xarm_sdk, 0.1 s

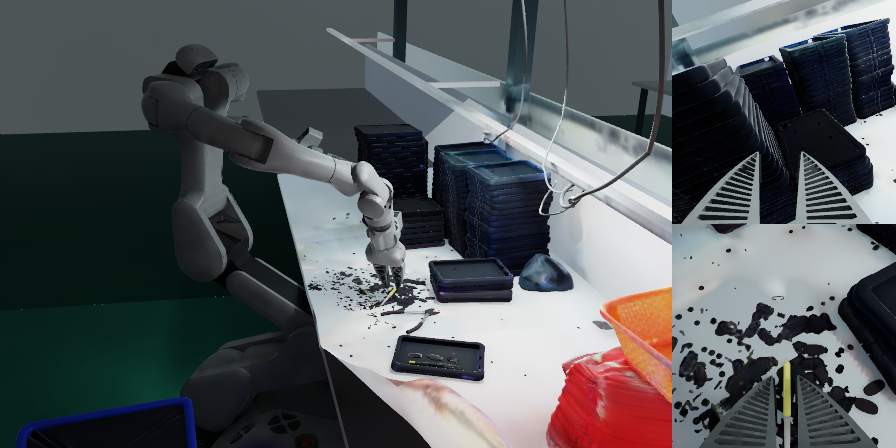R 550 31 25, 3 45 -89, 100 -7 0, 22. L 309 407 223, 82 44 -36, 34 -89 -31, 41. Camera 1001 -1668 841, -32 88 -34, 94 34 0
right.set_servo_cartesian([549.8, 31.3, 24.8, -179.9, -26.7, 86.2])
right.set_gripper_position(154)
left.set_servo_cartesian([308.9, 407.4, 222.9, -139.7, -61.8, -15.8])
left.set_gripper_position(291)

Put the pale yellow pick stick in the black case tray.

right.set_servo_cartesian([550.9, 31.3, 23.8, -180.0, -26.8, 86.1])
right.set_gripper_position(158)
left.set_servo_cartesian([308.8, 407.6, 222.8, -139.7, -61.8, -15.8])
left.set_gripper_position(297)
